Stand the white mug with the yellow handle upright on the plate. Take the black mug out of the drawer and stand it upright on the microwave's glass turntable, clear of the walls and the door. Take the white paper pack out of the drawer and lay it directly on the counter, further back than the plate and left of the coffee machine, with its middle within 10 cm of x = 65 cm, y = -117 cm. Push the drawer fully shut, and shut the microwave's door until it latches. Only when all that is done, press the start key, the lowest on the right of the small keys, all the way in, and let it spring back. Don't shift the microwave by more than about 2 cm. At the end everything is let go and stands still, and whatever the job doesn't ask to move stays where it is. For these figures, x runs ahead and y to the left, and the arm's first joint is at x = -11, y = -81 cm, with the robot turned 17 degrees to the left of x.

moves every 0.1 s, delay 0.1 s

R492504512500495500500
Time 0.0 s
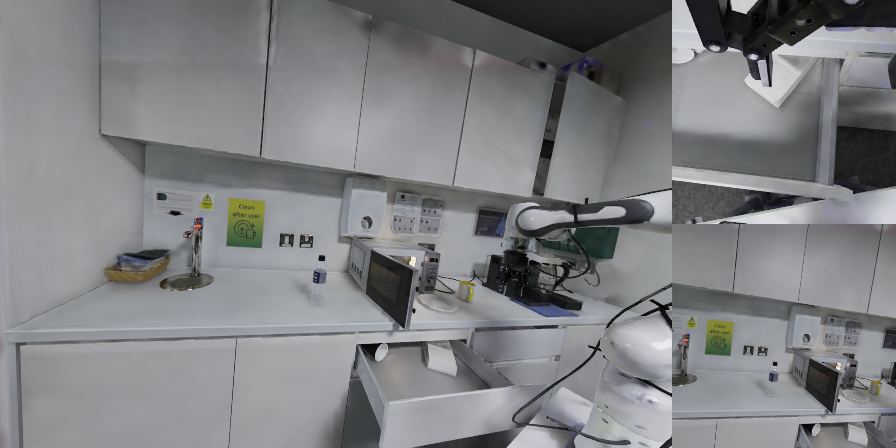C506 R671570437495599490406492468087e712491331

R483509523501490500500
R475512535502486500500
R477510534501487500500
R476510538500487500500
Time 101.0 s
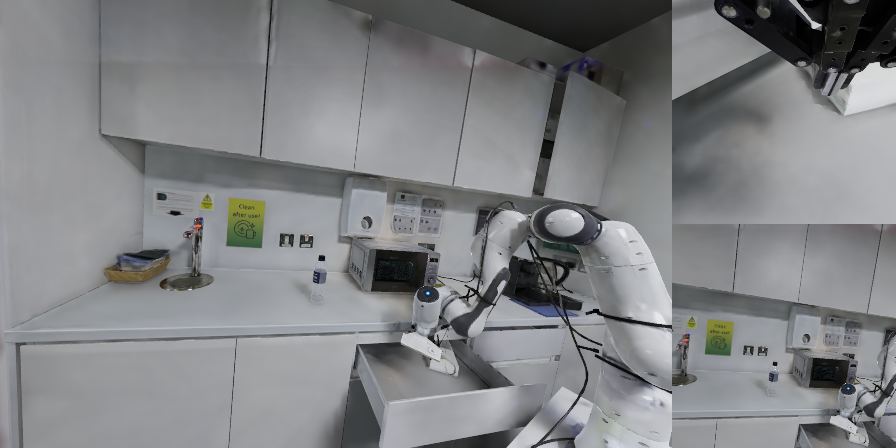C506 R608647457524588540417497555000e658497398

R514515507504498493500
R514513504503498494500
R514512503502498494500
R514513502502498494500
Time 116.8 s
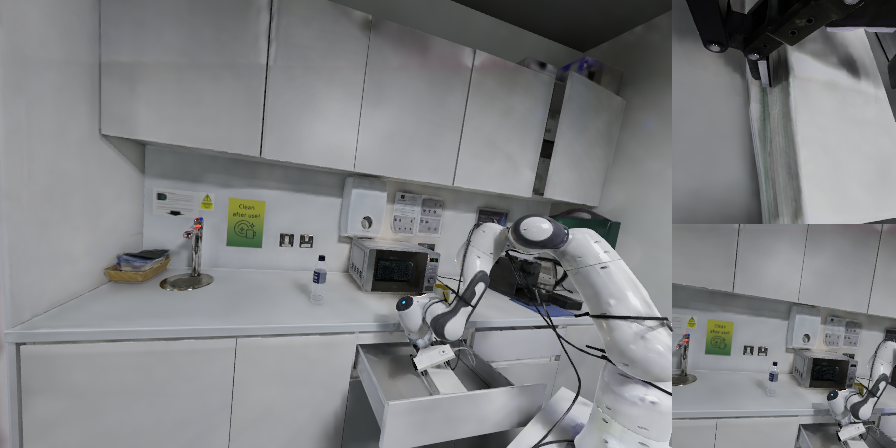C506 R622656444553584511415553504087e659507414

R543496499496502500500
R547496499496502500500
R550496499496502500500
R543496499497502500500
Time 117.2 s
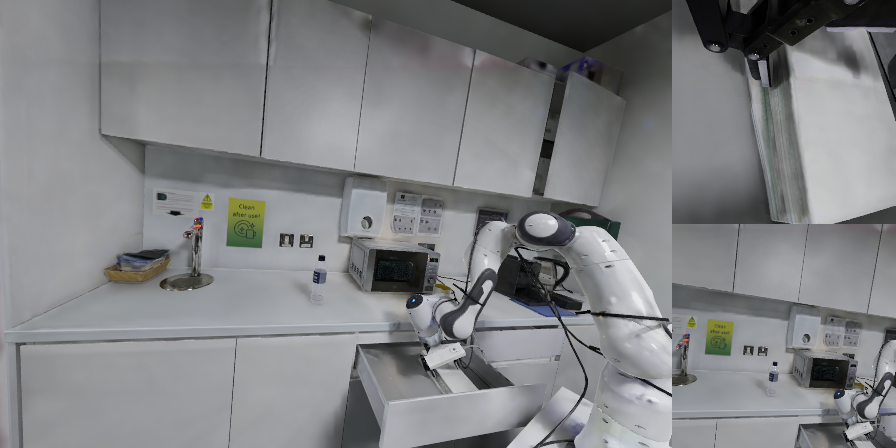C506 R633657443553585505415553503087e664504414

R546496499497502500500
R548495499496502500500
R550495499496500500500
R548495499497499500500
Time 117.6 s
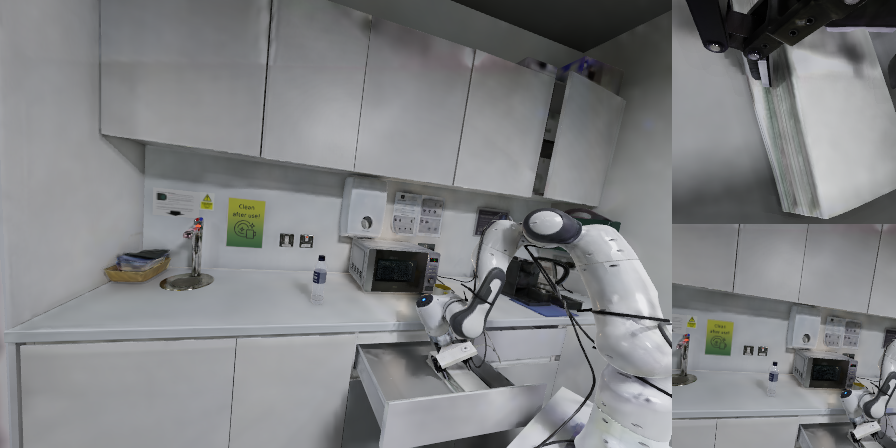C506 R645657442553585500415553502087e669501414

R539495499498498500500
R533495496500493499500
R528495496501488499500
R525496496502485499500
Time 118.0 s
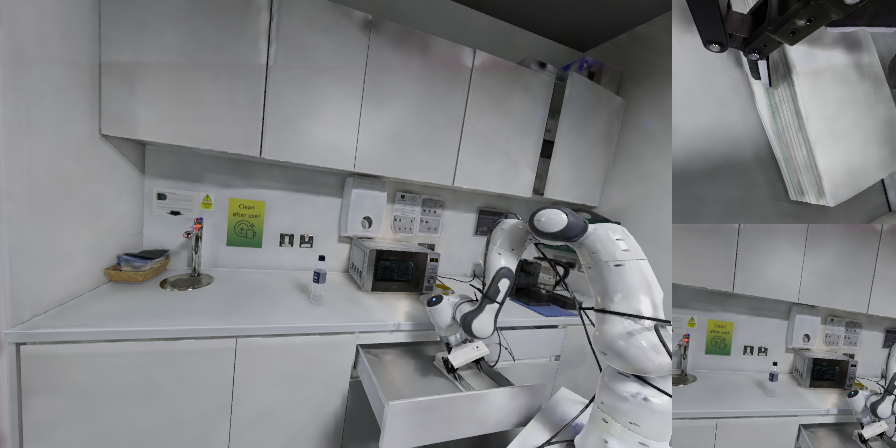C506 R654657441553585498415552497087e673499412

R521496498502488500500
R519495501502490500500
R518495503502491500500
R518495505503491500500
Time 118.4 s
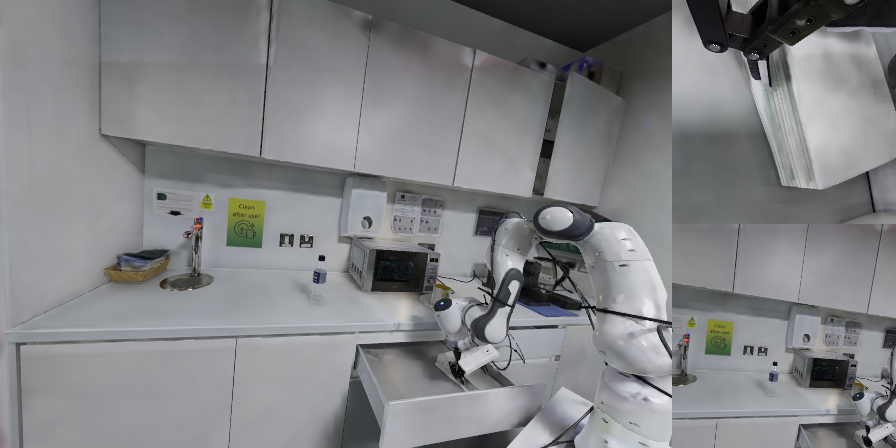C506 R657656439552585503415552489087e674497410

R519496504503491499500
R521496503502491499500
R522496503502492498500
R521496503502494498500
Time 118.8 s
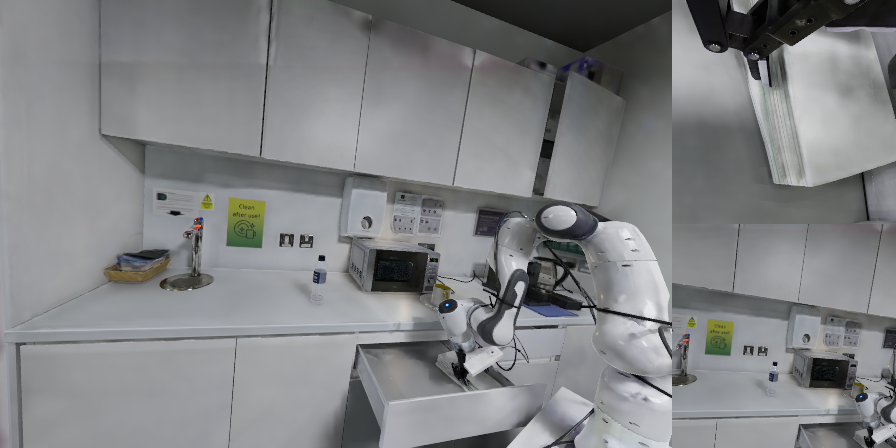C506 R658657439551586507416551484087e674496408

R520496503502496498500
R519496503502497498500
R518496504502498498500
R517496504502498498500
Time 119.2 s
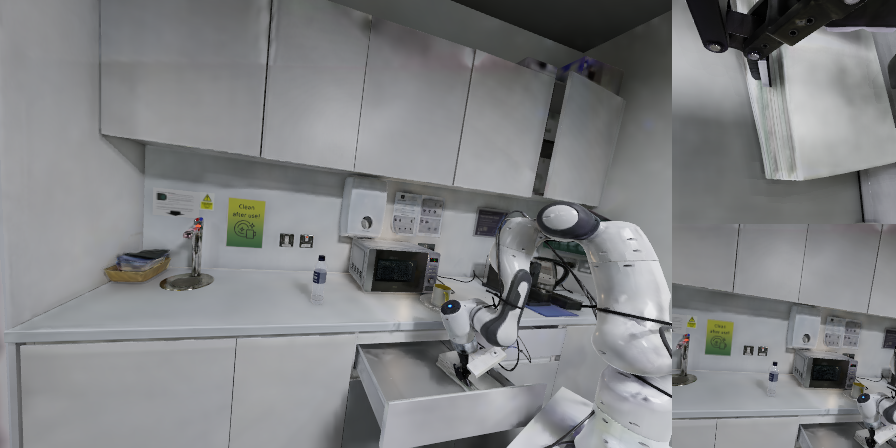C506 R659656438550586508416551482087e674495408

R517496504502498498500
R515496503
R510497501
R507498501
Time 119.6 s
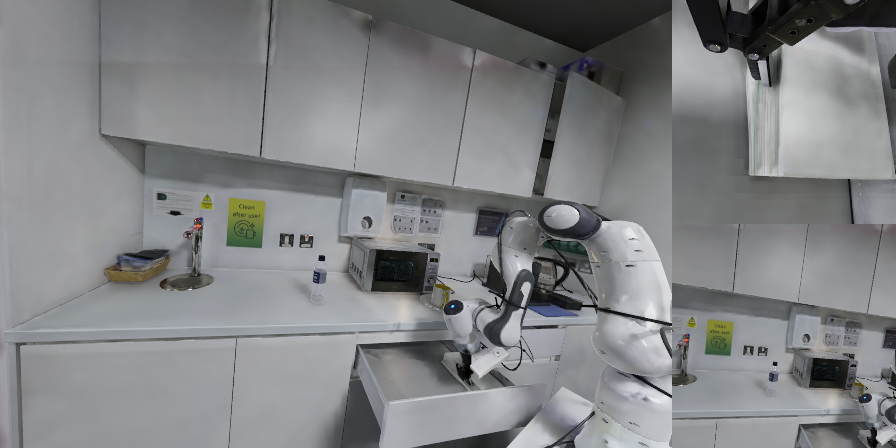C506 R662656439551586510416552481087e675494407

R506499500
R505499500
R505500500
R505500500
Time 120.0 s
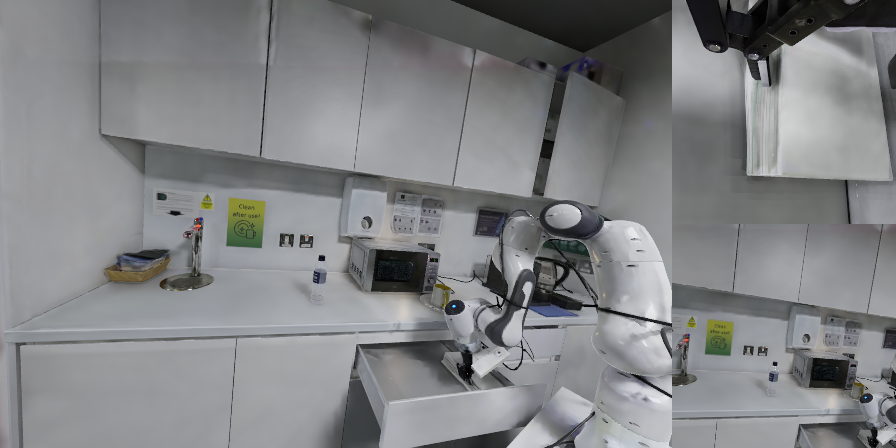C506 R662655439550586511416552481087e675494406

R505500500
R505500500
R505500500
R505500500
R505500500
R505500500
R507500502501500495500
R510499504501500492500
R513494505501501495500
R515490505500501498500
R519485505499502502500
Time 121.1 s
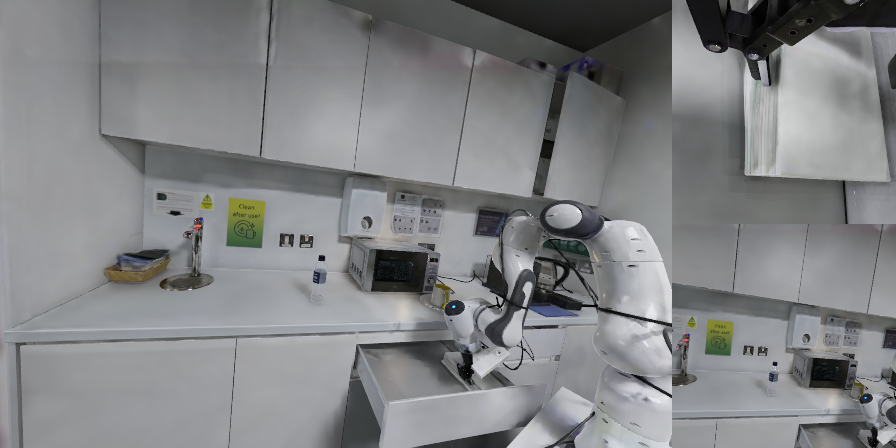C506 R662655439551585512417553480087e676493405

R523479505498502505500
R526474505497502509500
R527471505496502511500
R530471504496501514500
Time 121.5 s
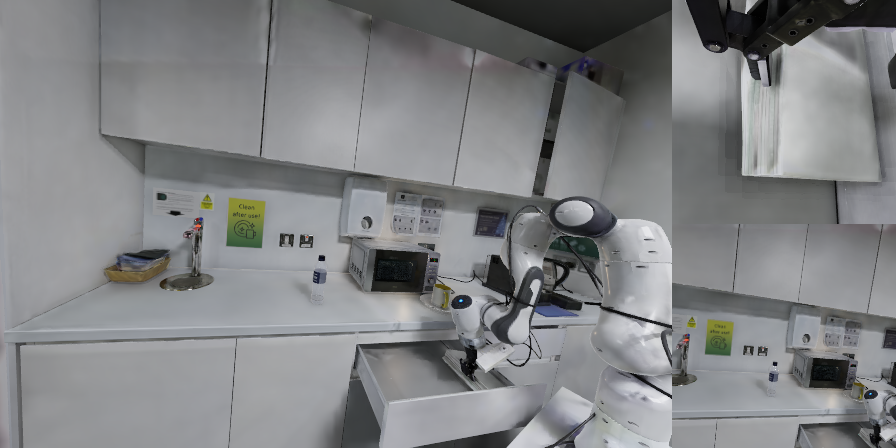C506 R665650440543590510413544480087e680489398

R531473504496501515500
R534476504496501515500
R538479504496501515500
R542484504496501513500
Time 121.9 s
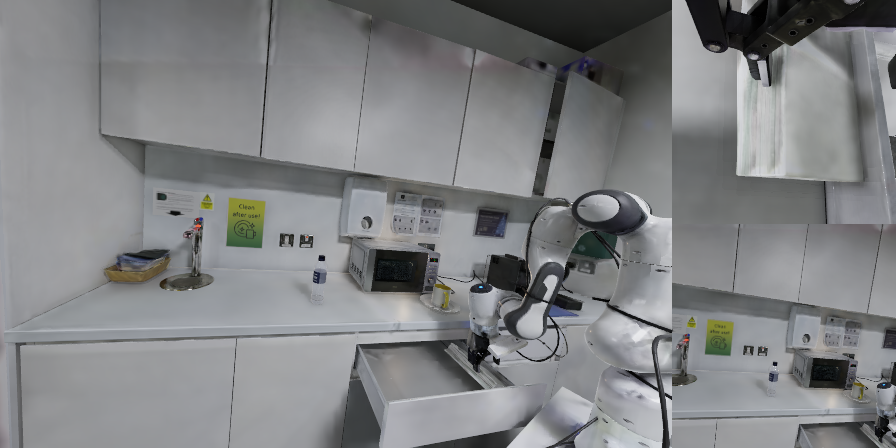C506 R668645441524597506406525478087e685484387

R547488505495501512500
R551494505495501510500
R555499504494502508500
R543503501494501506500
